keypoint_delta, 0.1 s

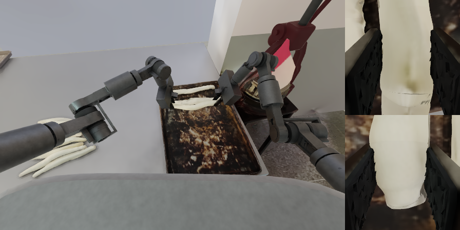R 243 662 577, -29 95 10, -6 -12 99, 27. L -11 671 570, 24 96 12, -15 16 -98, 26. Base. Camera 808, -1 81 59, 100 1 0

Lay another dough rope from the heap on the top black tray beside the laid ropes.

R511502503501499503500500494 L511502498501500508499500500
